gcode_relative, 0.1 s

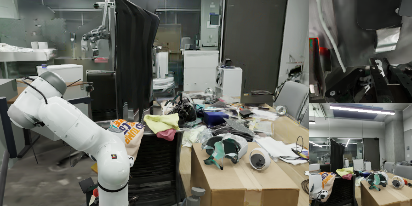R 179 252 75, 1 5 -100, -4 100 5, 13. Camera -526 -789 878, 66 71 -26, 73 -68 0

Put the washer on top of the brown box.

G91 G1 X0.4 Y0.2 Z7.6 A-0.2 B0.1 C0.0 S13.0
